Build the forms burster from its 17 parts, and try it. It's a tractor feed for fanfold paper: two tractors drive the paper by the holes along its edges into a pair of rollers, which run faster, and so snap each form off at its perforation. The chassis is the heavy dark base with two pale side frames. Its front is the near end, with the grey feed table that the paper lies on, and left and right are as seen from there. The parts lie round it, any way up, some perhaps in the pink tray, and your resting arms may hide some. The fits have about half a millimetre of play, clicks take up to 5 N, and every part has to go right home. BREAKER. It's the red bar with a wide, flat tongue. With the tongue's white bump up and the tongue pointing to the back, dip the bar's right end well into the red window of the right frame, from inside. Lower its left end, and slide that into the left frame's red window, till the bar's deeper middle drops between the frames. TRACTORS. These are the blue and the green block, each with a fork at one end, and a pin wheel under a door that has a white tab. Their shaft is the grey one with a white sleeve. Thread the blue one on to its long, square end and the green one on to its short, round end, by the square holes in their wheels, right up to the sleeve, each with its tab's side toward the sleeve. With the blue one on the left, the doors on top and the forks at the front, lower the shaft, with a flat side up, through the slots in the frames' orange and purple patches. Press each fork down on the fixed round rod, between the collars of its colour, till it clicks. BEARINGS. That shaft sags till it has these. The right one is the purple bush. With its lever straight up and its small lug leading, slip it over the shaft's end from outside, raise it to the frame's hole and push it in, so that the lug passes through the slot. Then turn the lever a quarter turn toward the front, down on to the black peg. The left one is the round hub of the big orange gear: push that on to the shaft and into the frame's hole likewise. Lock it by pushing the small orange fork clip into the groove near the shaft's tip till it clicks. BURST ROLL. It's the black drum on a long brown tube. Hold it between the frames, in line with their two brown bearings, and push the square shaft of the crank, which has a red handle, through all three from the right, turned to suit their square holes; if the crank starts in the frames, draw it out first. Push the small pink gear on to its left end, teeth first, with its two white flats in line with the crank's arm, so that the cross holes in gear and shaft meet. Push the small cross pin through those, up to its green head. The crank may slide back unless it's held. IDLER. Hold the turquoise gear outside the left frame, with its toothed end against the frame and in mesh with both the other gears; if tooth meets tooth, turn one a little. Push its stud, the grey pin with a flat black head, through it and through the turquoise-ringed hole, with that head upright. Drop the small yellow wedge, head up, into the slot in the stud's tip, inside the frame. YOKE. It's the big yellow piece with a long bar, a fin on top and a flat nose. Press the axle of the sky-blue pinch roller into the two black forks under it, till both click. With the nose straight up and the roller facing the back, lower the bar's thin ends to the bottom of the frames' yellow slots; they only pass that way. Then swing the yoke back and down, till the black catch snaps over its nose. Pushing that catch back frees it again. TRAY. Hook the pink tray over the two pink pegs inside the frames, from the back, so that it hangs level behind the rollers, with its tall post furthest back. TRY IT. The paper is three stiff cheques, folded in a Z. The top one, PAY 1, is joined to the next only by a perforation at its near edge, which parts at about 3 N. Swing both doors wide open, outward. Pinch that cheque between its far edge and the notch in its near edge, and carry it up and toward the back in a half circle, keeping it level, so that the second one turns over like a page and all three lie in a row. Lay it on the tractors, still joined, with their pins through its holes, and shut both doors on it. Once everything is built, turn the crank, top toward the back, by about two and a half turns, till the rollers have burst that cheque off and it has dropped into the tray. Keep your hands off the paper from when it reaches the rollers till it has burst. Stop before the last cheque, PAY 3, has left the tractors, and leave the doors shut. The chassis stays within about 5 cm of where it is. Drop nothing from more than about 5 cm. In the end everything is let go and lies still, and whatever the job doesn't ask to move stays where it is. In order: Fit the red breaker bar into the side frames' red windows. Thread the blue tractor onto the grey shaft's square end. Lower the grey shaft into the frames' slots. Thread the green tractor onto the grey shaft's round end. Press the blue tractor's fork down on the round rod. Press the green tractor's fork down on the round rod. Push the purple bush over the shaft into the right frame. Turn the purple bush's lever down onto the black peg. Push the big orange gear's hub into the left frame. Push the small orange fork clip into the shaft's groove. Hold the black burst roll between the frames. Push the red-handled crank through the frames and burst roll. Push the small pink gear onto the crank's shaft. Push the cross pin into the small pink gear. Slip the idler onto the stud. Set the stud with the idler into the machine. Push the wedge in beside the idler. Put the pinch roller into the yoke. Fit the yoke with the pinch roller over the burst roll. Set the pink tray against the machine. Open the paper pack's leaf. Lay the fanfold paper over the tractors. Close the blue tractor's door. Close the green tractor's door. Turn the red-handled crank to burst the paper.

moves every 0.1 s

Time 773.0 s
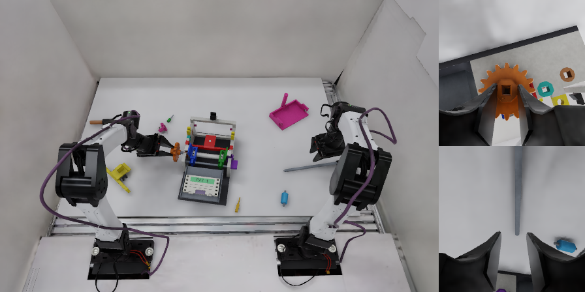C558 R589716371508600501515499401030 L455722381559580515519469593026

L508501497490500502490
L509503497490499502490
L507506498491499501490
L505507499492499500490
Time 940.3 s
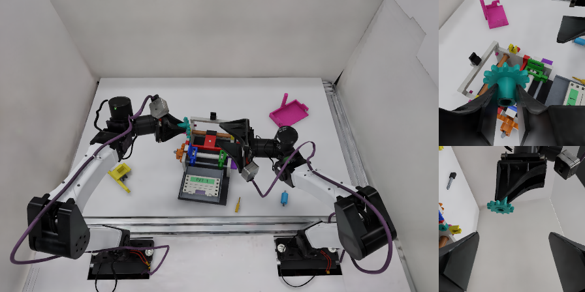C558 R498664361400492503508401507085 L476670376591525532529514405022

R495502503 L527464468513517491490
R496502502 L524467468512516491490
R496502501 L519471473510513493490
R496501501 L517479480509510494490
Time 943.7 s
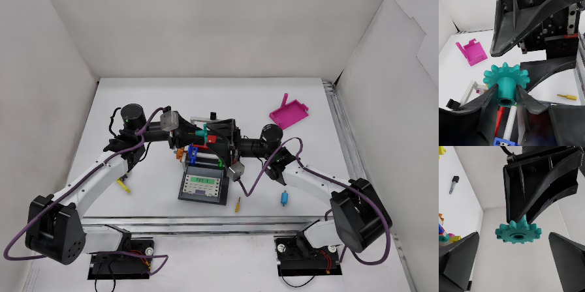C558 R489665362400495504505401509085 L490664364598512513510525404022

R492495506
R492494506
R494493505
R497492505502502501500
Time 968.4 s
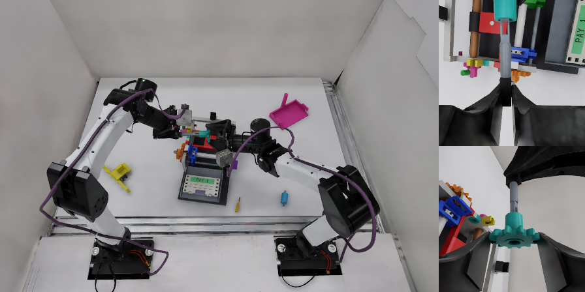C558 R488679374402510519497406534055 L468686375561579511494519402012

R504501506 L494502500
R504501506 L494502499
R503501505 L495502499
R502501504 L496502499
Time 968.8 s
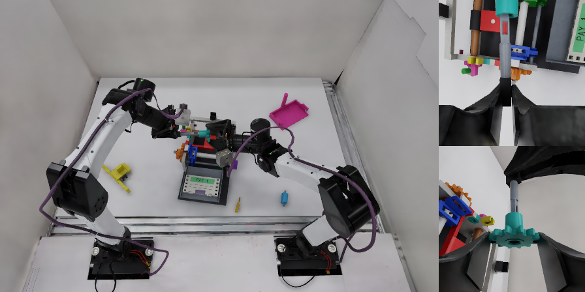C558 R488679374402510519497406534055 L467686376561578512494519402012

R502501503 L498502498
R502501503 L498502498
R502501503 L498502498
R501501502 L498501499
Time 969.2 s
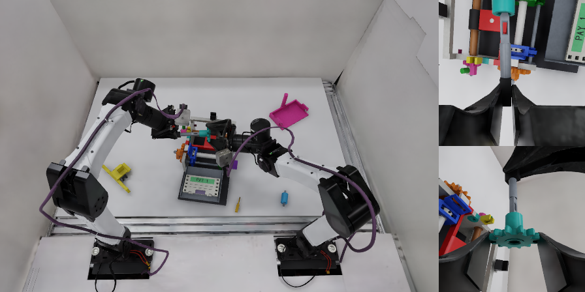C558 R488679375403510521497406534055 L467686375561579511494518402012

L498501499
hold
hold
hold
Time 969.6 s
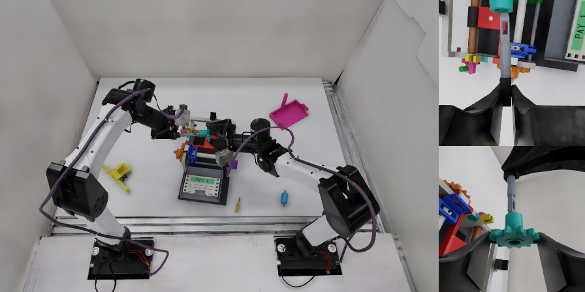C558 R488679375403510521497406534055 L466687375560580511495518402012

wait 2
L501499501
L501498502
L500498502
L500497503
L501497503
L501497504
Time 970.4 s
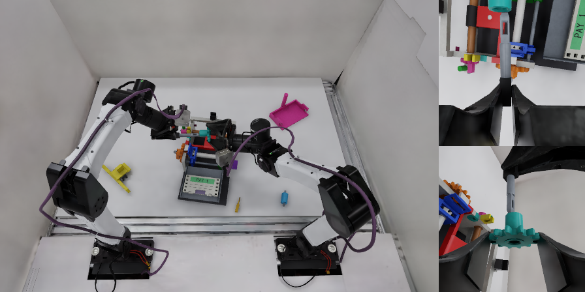C558 R488679375403510521497406534055 L466687375559580511495517402012

L501497504
L501497504
L501497505
L501497505
L501497504
L501497504
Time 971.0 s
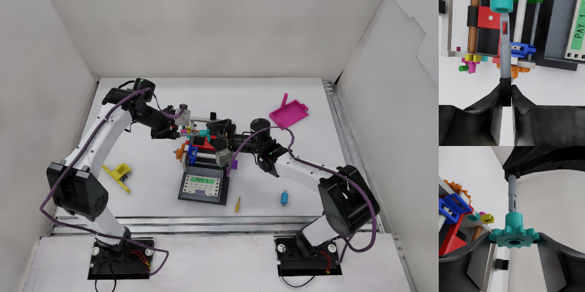C558 R488680375403511521497406534055 L466687375559580511495517402012

L501498503
L501499502
hold
hold
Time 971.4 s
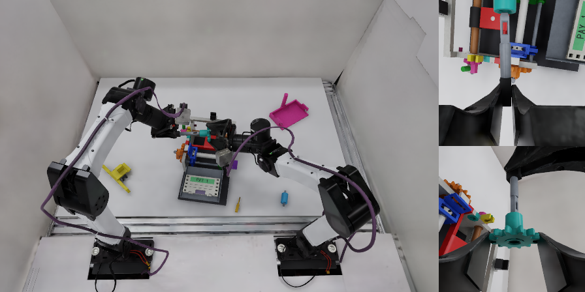C558 R488680375403511521497406534055 L467686376559580511495518402012

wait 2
L502500500
L502500500
L503500500
L503500500
L504500500
L504500500
L504500501500500499490
L505501501
L506501501
L506500501
L505500500
L505500500
L505500500
L505500500
L505500501
L504500500
L502501500
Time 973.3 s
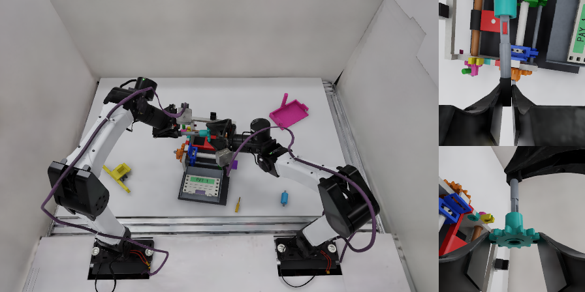C558 R488680375403511521497406534055 L468686376560579511495518402012

hold
hold
L501501499
L503501499
L505501499
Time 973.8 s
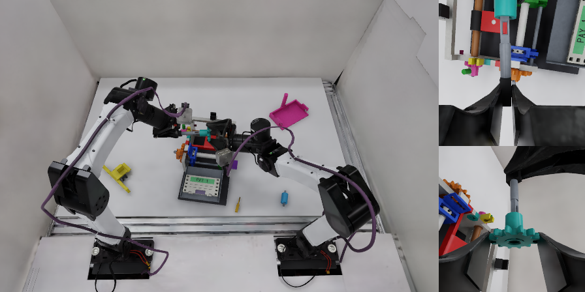C558 R488679375403511521497406534055 L468686376560579511495518402012

L506501500
L507501500
L507501500
L508500500
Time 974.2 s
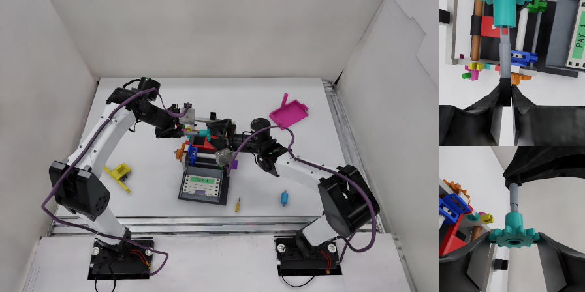C558 R488679375403510521497406534055 L470686376560579511495518402012

L508500500
L507500500
L507500501
L506500501
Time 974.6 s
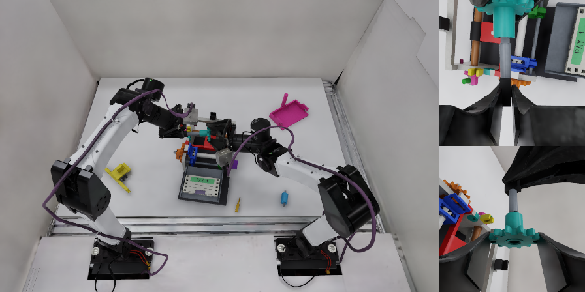C558 R488679375403510521497406534055 L473686376561578511494518402012

L507499501
L506499501
L506499501
L506498501
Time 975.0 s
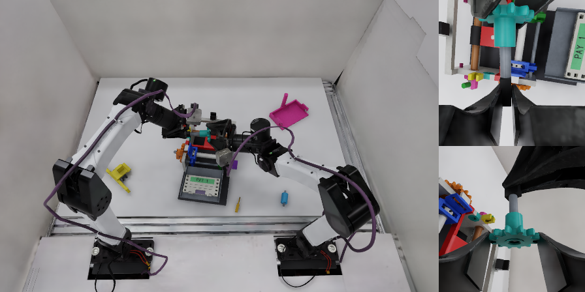C558 R488680375403511521497406535055 L475686376561578511495518402012

L507498501
L507497501
L507497501
L507497500
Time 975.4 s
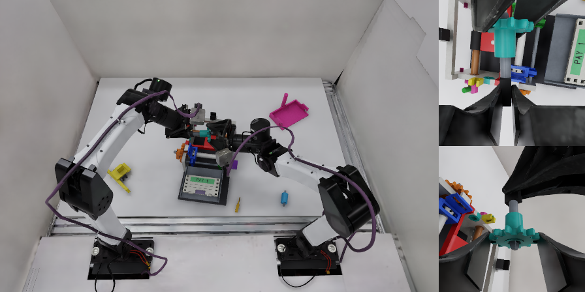C558 R488680375403511521497406535055 L478686376561578511494518402012

L507497500
L507497500
L507497500
L506497500
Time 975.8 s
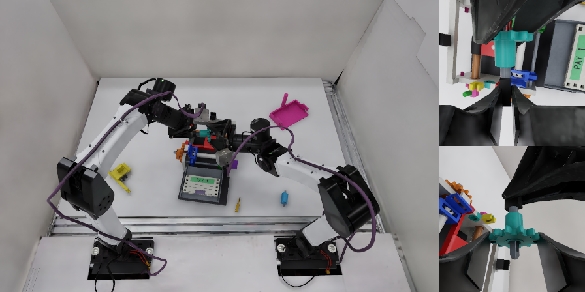C558 R488680375403511521497406535055 L481686376561578511494518402012

L506497500
L505498500
L506498500
L506498500
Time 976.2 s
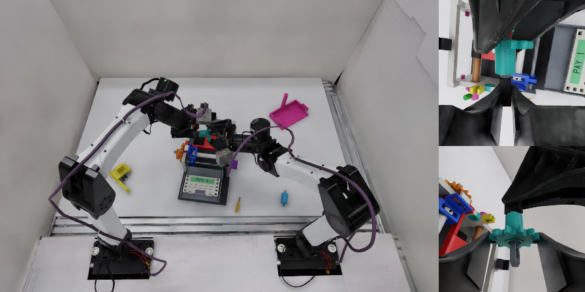C558 R488680375403511521497406535056 L483686376561578511495518402012

L506498500
L504498500
L504498500
L503498500
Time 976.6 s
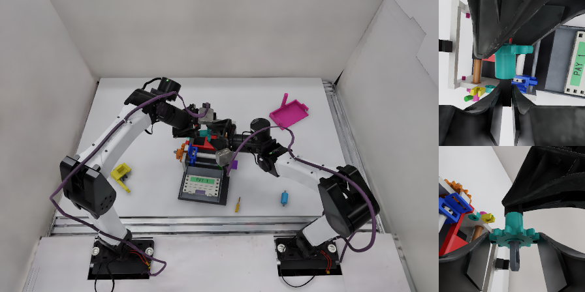C558 R488680375403511521497406535056 L483686376561579512495519402012

L503498500
L500500500500500500490
hold
hold
hold
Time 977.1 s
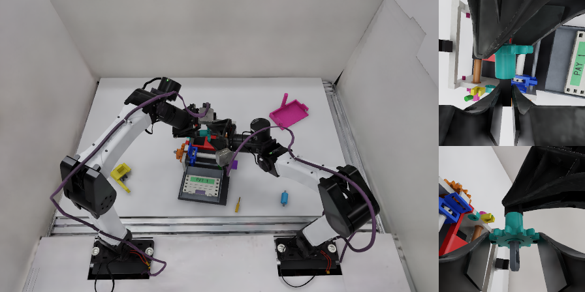C558 R488680375403511521497406535056 L483686376560579512495519402012

R500500499500500501521
R500500499500500501521 L499500500
R500500499500500500520 L499500500
R500504499
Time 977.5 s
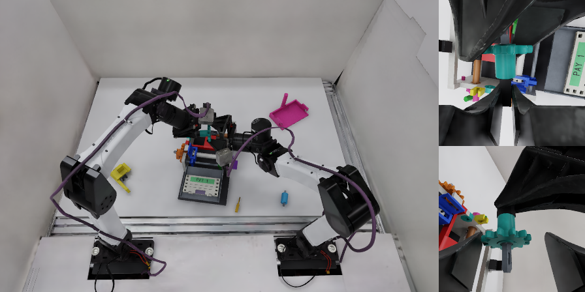C558 R488677375403508522499405531075 L484686376560579512495519402012

R501508498496500498500
R501508499496500498500
R510508499496500498500
R518507499496500498500
R526505498497499498500 L492501500
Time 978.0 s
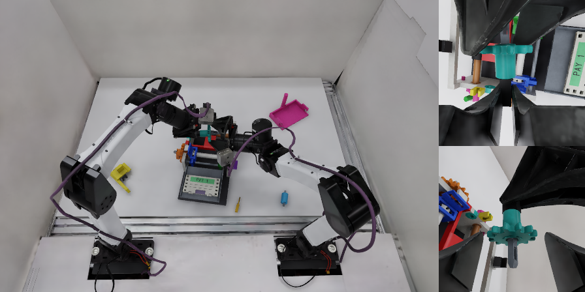C558 R490680376403510522498406534075 L484686376560579512495518402012

R531500498 L485502500
R526490495 L479502499
R521486494501497500500 L475499499
R513486496494500499460 L472495499
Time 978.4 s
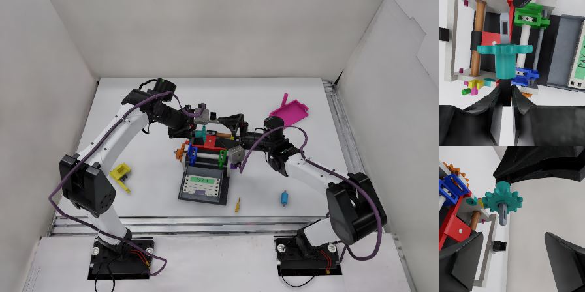C558 R498678376403510524499406535070 L478689377559580512496517402012

R508487501488504499460 L469493497501503499490
R505492506483507499460 L466498502500504500490
R505493511481511499462 L465504507499505502490
R505497510483510499467 L473506507499506502490
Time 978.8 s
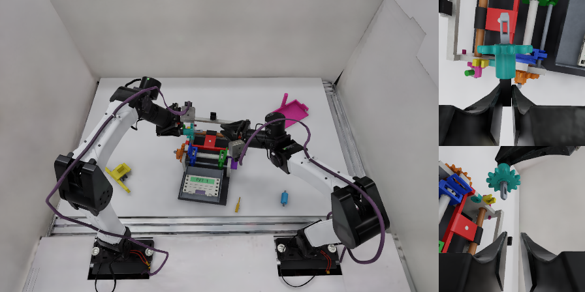C558 R500677378405515527500412547007 L467690381558580512496517402012

R505499509483511500485 L476513512497507503490
R505499509484511500500 L476518514496507503490
R505498509484512500500 L475519515496507503490
R505498510483513500500 L471521515496507502490
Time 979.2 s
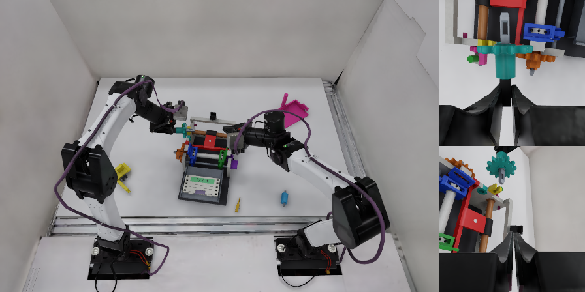C558 R502680380409521535505420560000 L460698387555583507492514401012

R505499510482514501500 L471521513495508502490
R503499508485512501500 L478514508496507501490
R504501508483514501500 L479515506495507500490
R505502508481515501500 L478517504495507499490
